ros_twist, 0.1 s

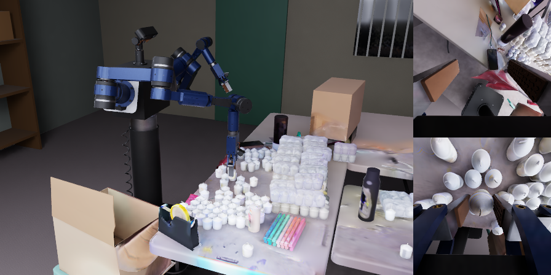R 495 -190 97, 0 0 -100, 8 -100 0, 36. L 273 485 298, 55 0 -83, 47 -83 31, 75. Camera 932 -1742 847, -32 88 -34, 94 34 0

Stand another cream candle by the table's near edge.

right_twist: {linear: {x: 0.003, y: 0.004, z: 0.006}, angular: {x: 0.02, y: -0.04, z: 0.04}}
right_gripper: {position: 0.025}
left_twist: {linear: {x: 0.000, y: 0.000, z: 0.000}, angular: {x: 0.00, y: 0.00, z: 0.00}}
left_gripper: {position: 0.075}
